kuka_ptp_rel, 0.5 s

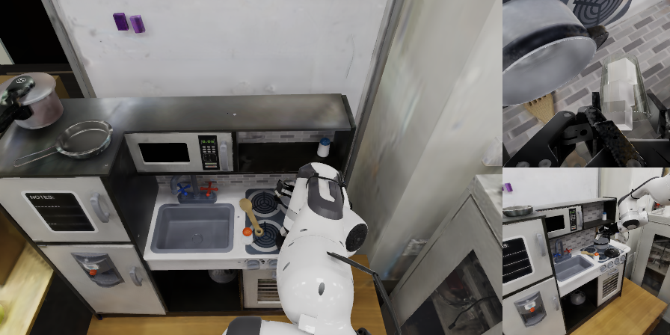R joints -25 39 8 -89 95 151 -84, 815 -200 130, 85 28 -46, 1 84 54, 47. Camera 148 -32 940, 68 -6 -73, -10 -100 -1

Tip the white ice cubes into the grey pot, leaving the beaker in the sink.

PTP_REL {A1 -0.04, A2 0.09, A3 0.02, A4 0.03, A5 0.08, A6 -0.11, A7 0.49}
GRIP(8.1)
